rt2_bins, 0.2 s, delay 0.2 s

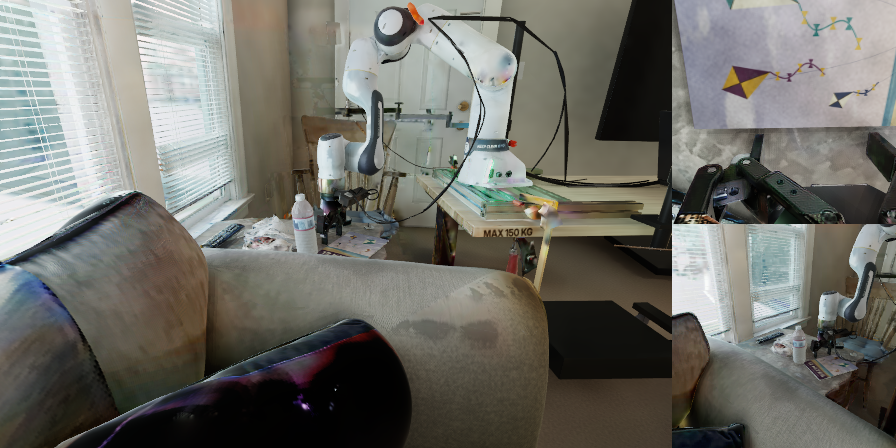R 486 22 4, -1 2 -100, 53 85 1, 88. Camera 491 1132 469, -2 -94 -34, -100 2 0

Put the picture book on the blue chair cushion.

0 126 129 128 128 128 128 0
